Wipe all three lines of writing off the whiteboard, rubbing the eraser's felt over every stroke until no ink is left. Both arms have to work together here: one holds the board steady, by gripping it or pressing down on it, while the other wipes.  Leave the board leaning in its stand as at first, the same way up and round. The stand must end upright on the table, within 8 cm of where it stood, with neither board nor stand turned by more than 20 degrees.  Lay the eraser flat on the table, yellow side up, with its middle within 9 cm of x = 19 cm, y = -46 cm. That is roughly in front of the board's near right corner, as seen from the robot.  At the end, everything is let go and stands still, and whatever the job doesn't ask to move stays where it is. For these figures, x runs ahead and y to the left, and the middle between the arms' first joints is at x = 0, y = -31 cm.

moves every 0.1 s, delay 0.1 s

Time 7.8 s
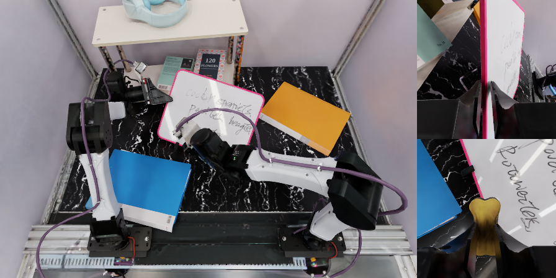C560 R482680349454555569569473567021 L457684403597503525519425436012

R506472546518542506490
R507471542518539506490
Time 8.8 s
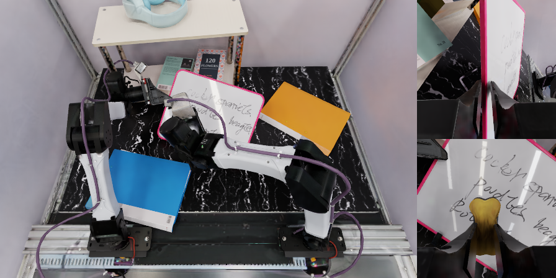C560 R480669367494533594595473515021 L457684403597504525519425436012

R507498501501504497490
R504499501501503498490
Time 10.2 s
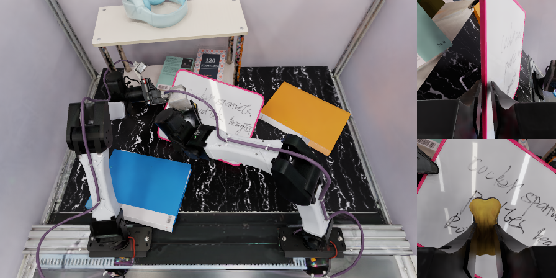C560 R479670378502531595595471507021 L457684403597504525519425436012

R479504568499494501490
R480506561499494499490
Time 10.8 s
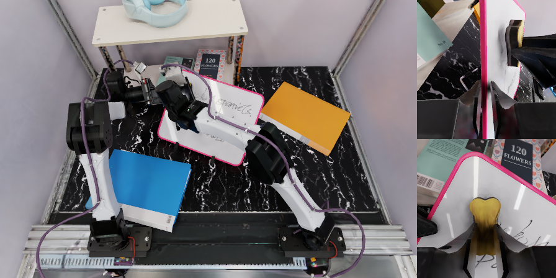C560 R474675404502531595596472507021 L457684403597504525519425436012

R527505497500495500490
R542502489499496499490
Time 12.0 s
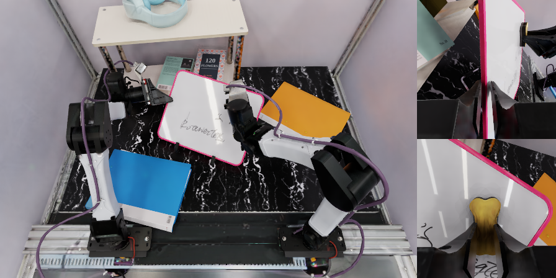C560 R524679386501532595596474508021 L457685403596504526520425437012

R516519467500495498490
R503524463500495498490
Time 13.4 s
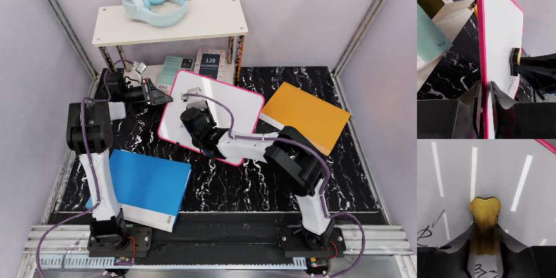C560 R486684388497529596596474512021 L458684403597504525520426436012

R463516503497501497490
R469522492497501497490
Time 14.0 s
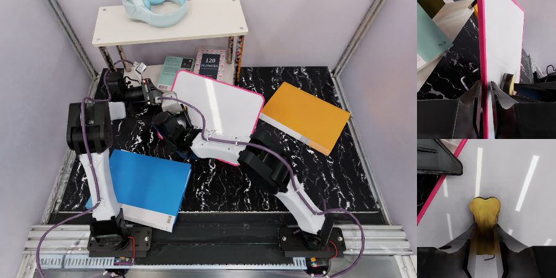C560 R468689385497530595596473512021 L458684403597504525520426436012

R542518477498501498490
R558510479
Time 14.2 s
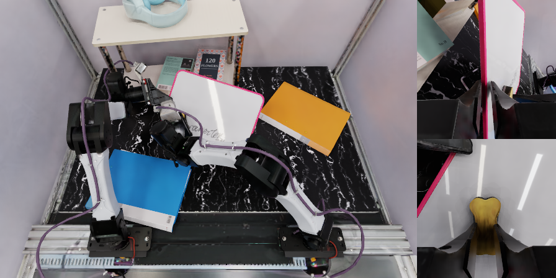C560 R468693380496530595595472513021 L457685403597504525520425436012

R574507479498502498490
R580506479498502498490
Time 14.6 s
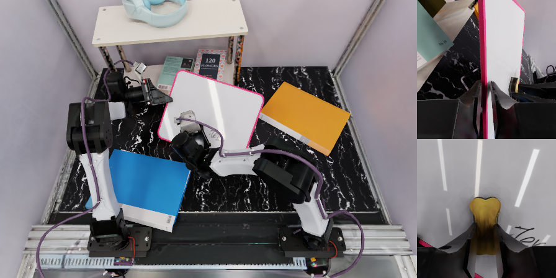C560 R487695371497531595595472513021 L457685403597504525520425436012

R568503484
R559503484
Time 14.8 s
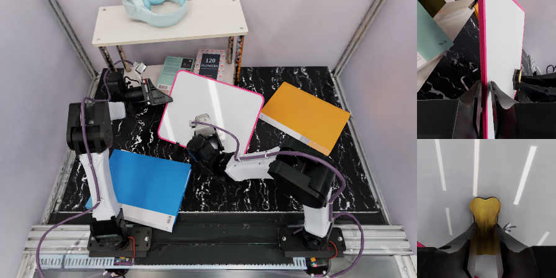C560 R498695367498531595596473511021 L457685403597504525520425436012

R542496481499499497490
R530489476499498497490
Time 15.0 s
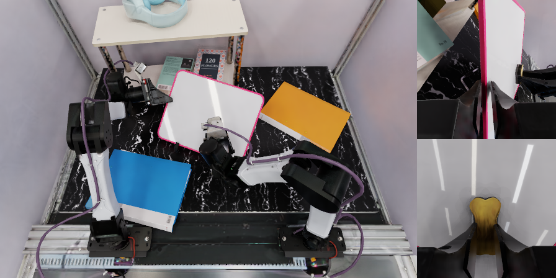C560 R506695365499531595596474510021 L457685403597504525520425436012

R519479471499498498490
R514471467
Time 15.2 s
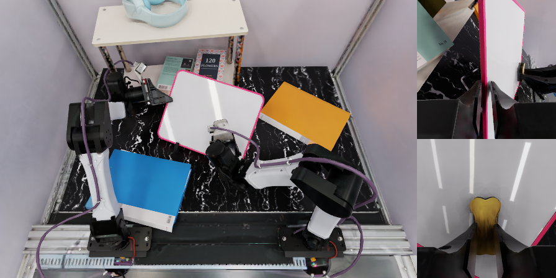C560 R510694362499532595596472510021 L457685403597504525520425436012

R511471467
R513478470
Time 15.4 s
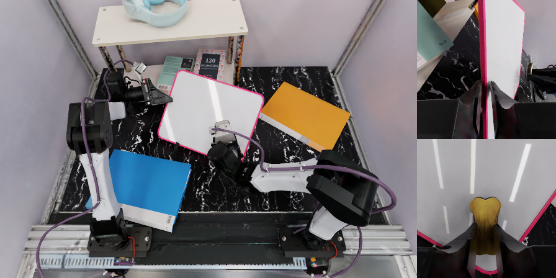C560 R510688357497531595596473512021 L457685403597504525520425436012

R516492480498502497490
R515501488498502496490
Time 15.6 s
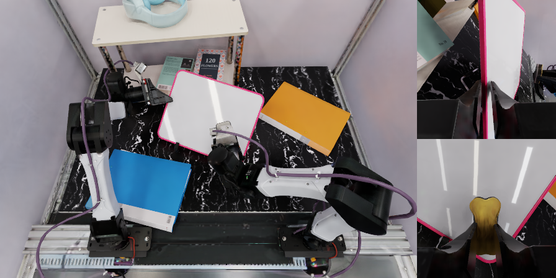C560 R510683353496530595596474513021 L457685403597504525520425436012

R513504494498502497490
R510503497
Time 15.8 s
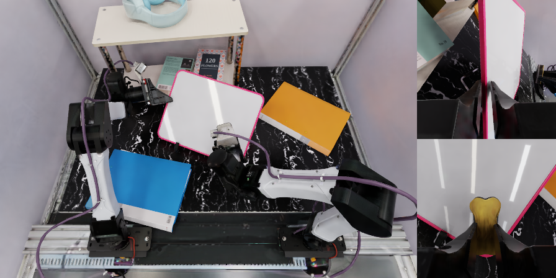C560 R511684352497532595595473512021 L457685403597504525520425436012

R508501497
R507500498
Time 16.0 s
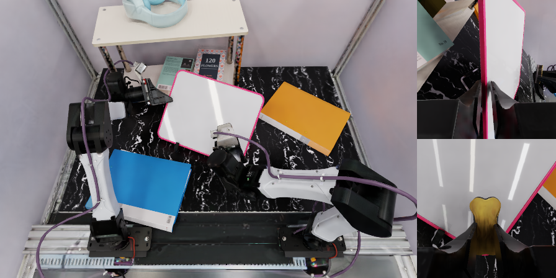C560 R512684352498532595595472512021 L457685403597504525520425436012

R506499498
R505499499
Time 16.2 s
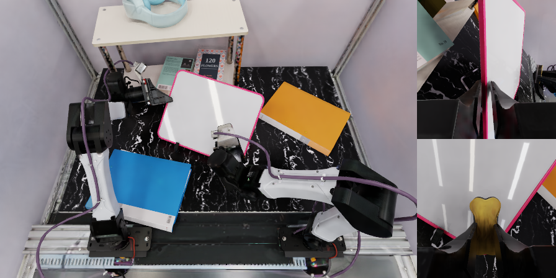C560 R513684351498533595595472512021 L457685403597504525520425436012

R502499500
hold
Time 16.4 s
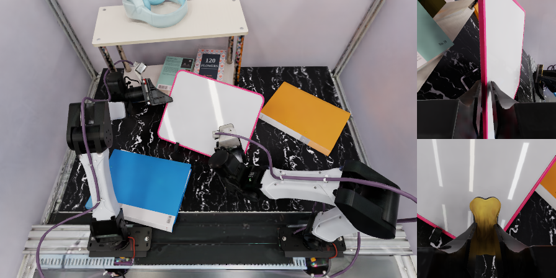C560 R513684351498532595595472512021 L457685403597504525520425436012

hold
hold
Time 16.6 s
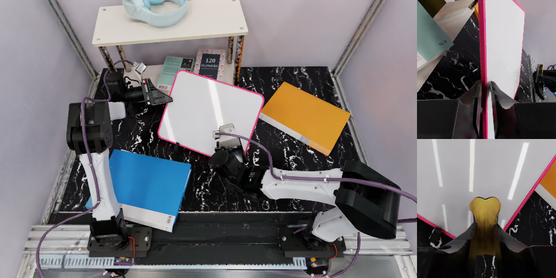C560 R513684351498532595595472512021 L457685403597504525520425436012

R509504490494499501490 L500499500500500500529
R518507481488498503490 L500499500500500500529
R530511468480497505490 L500499500500500500526
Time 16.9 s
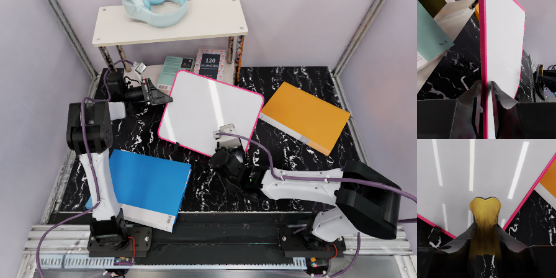C560 R515684350498534594595472512021 L457685404596504527521426436026

R535515460473495508490 L501498496
R538526457469495508490 L501498495499503499500
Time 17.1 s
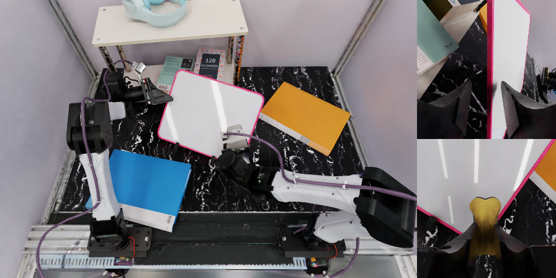C560 R519683346496539592596477514021 L457685404596504529522426436040

R538537454465494506490 L501498494499503499500
R531548456465493504490 L498501490499502499500
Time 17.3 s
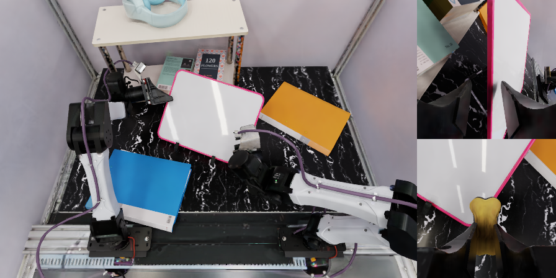C560 R525684341492548587597485517021 L457685404596504529523426436040

R525553458465492504490 L495505485499501499500
R516553465471493504490 L489510478499495500500
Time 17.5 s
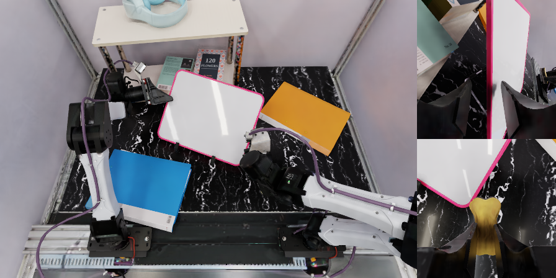C560 R531689336490560579597489520021 L457685404596504528522427436040

R509549472476493505490 L486515471498490499500
R500541480484494505490 L479510470499484500500
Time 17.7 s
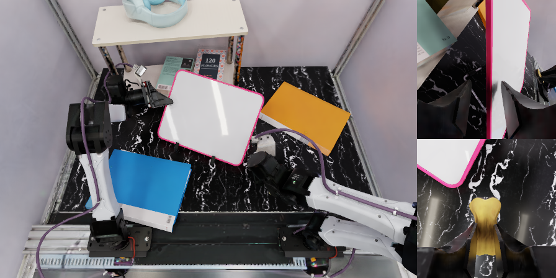C560 R536697332489570571597493522021 L457688401596504529523426437040

R495535487490495505490 L474502476501480500500
R489527494495495505490 L472494482502480500500
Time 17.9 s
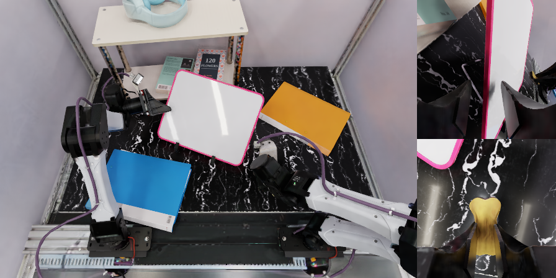C560 R538704328489575565597494524021 L454691395593505535527424441040

R488523498498496505490 L473489486503481500500
R487517501499497505490 L477489489503483500500
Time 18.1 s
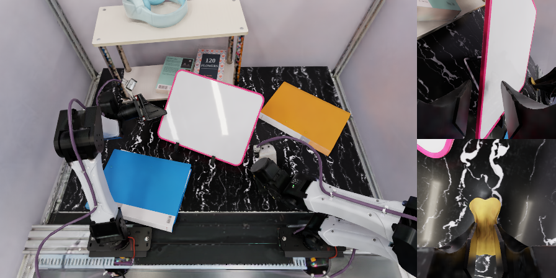C560 R539708327488577563597495525021 L450690392590505544532425443040

R487512502500497505490 L481492489501485500500
R487507503499497505490 L488495492500489499500
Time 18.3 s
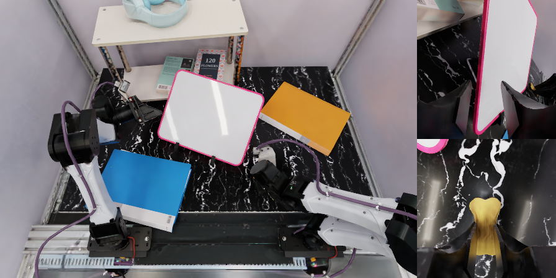C560 R539711327488577563597495525021 L446688390586505551537426444040

R489503502499497505490 L493498496499493499500
R490502501499497504490 L496501498499496499500
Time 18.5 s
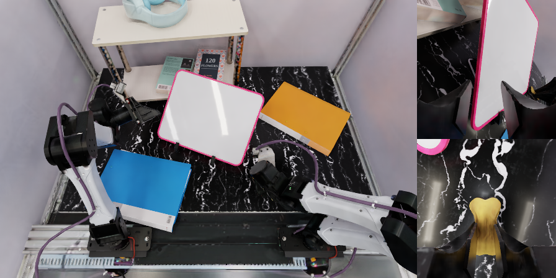C560 R538712327487576563597496525021 L445687389584504554540427444040

R492502499498497503490 L497503497498497499500
R493503499498498502490 L498503497497497499500
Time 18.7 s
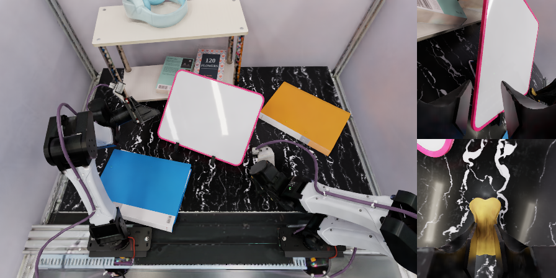C560 R537712328486576563597497525021 L444686390583504555540427444040

R493502499498498502490 L498504496497497499500
R494502499498498502490 L498503497497498499500
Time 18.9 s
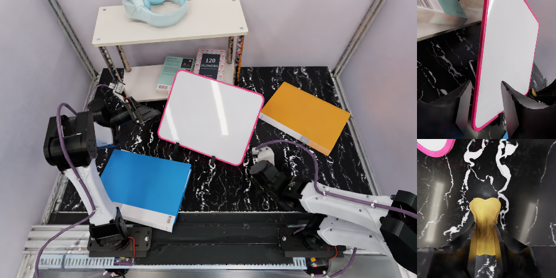C560 R537712328485576563597498526021 L444687389583504556541427445040

R495501499 L499501498
R496500500
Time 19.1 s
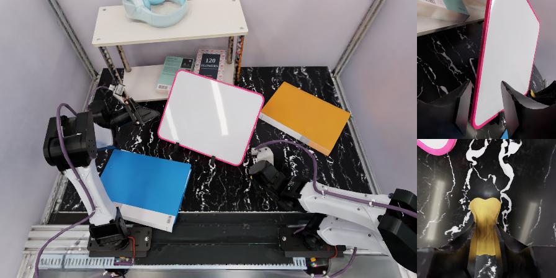C560 R536712327484577562596499526021 L444688389582505557541426447040

hold
hold
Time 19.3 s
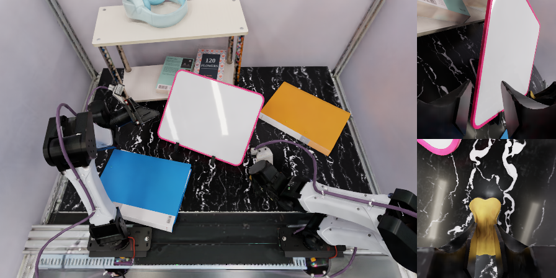C560 R535713327483577562596500527021 L444687389582505557541426447040

hold
hold
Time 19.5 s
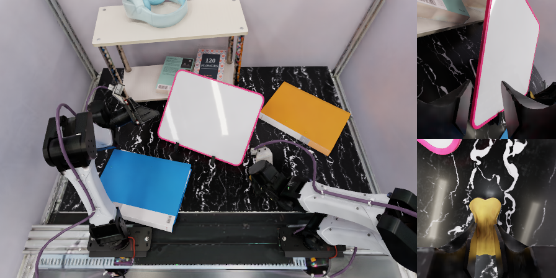C560 R535713327483577561596500527021 L444687389582505557541426447040

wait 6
R500499501501500500535
R500499501501500500535
R500499501501500500532
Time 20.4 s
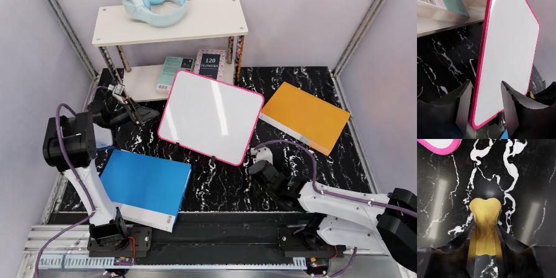C560 R535713327483577561596500527037 L444687389582505557541426447040

hold
hold
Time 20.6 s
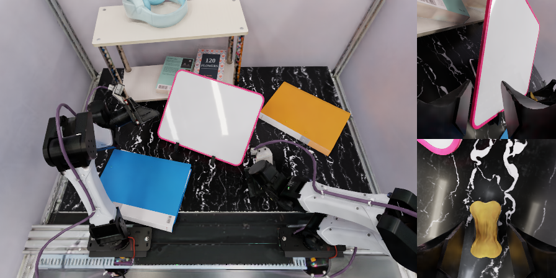C560 R535713327483577561596500527055 L444687389582505557541426447040

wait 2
R501488499
R502477497
R503464494
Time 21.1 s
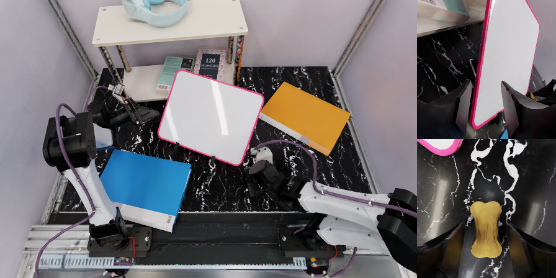C560 R535712327482577562596500527055 L444687389582505557541426447040

R503456493
R507461490498501497500
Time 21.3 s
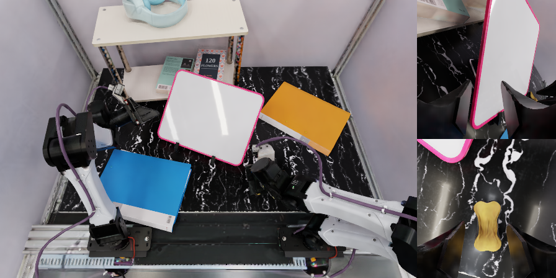C560 R534705328480574564596502527055 L444687389582505557541426447040

R510469486496501495500
R512485486495501494500
